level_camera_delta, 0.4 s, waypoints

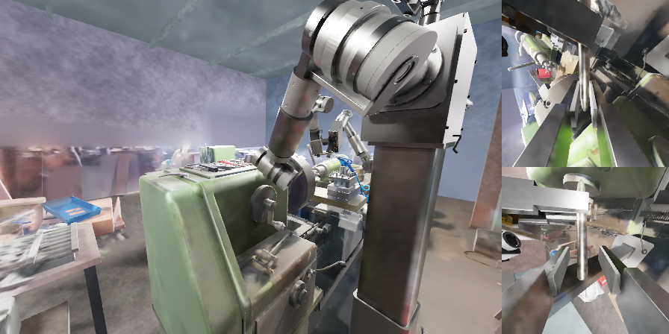R 391 96 917, -51 68 -53, 36 73 58, 31. L 341 102 924, 37 75 55, -14 63 -76, 9. Camera 170, 0 18 98, 100 0 0

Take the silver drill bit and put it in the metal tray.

R499500501501499501469 L500500500500500500524
